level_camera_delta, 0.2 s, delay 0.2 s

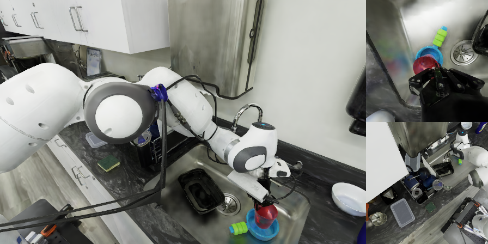R 270 642 429, 9 99 -13, -55 16 82, 5. Camera 742, -1 51 86, 100 3 0

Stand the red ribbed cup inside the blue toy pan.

R508525494495503499495
